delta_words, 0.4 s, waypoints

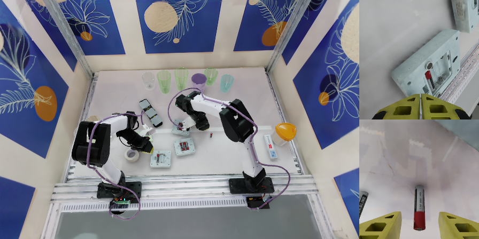R 123 930 533, 40 91 12, -30 0 95, 33. L -153 922 369, 60 75 -28, 70 -66 -28, 0. Camera 971, -1 86 52, 100 1 0

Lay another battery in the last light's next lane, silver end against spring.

R right 1 down 1 near 1 tipaway 0 open 1 L right 4 up 2 away 3 tipaway 1 tipright 1
